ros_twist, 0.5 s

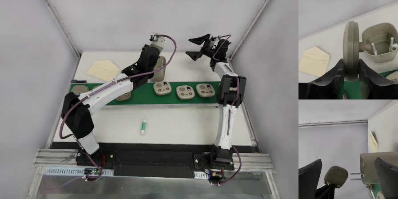R 637 -193 196, 61 79 -2, -4 0 -100, 88. L 444 56 287, 96 -1 -27, -10 -94 -34, 23. Camera -124 11 844, 50 3 -87, 5 -100 -1

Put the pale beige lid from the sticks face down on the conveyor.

right_twist: {linear: {x: 0.000, y: 0.000, z: 0.000}, angular: {x: 0.00, y: 0.00, z: 0.00}}
right_gripper: {position: 0.088}
left_twist: {linear: {x: -0.121, y: 0.055, z: -0.114}, angular: {x: -1.55, y: 0.02, z: 0.81}}
left_gripper: {position: 0.012}
